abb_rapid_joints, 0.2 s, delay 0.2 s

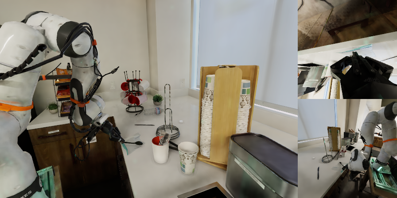R joints -15 26 49 -141 -96 126 146, 448 191 34, 53 -36 -77, 56 83 0, 7. Camera 144 -561 511, 55 80 -26, 82 -58 -5
MoveAbsJ [-15.3,26.4,49.0,-141.5,-96.0,125.9,146.5], vmax, fine, tool0;
g_MoveTo 6.7;

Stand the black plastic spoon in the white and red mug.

MoveAbsJ [-19.3,16.7,53.5,-144.2,-88.2,130.9,140.8], vmax, fine, tool0;
g_MoveTo 0.2;
